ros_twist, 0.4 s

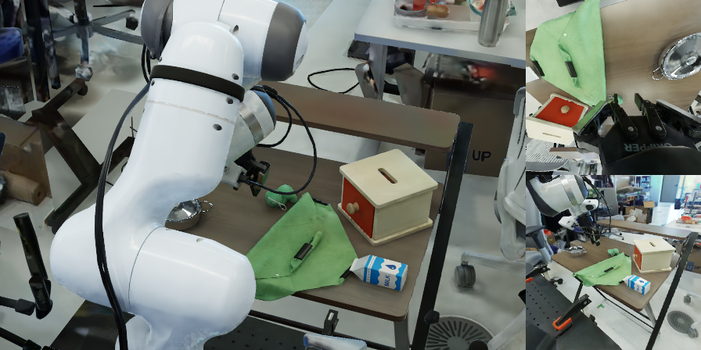R 625 175 96, 30 -8 -95, 11 99 -5, 43. Camera -612 -423 1129, 74 33 -59, 41 -91 0

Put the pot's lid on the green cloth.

twist: {linear: {x: -0.036, y: 0.134, z: -0.010}, angular: {x: 0.03, y: 0.27, z: 0.46}}
gripper: {position: 0.042}
